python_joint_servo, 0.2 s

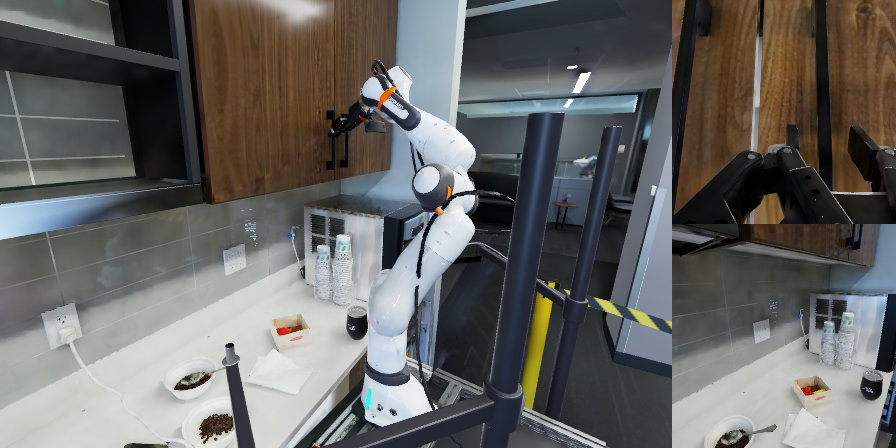R joints 28 -35 -46 -86 -1 112 -30, 434 -301 793, 82 8 -56, -9 100 0, 38. Camera -380 715 771, 60 -76 -25, -79 -62 0
arm.servo_j([0.493, -0.618, -0.802, -1.493, -0.016, 1.960, -0.523])
arm.gripper.move(0.038)

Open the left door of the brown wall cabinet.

arm.servo_j([0.498, -0.617, -0.806, -1.498, -0.013, 1.971, -0.525])
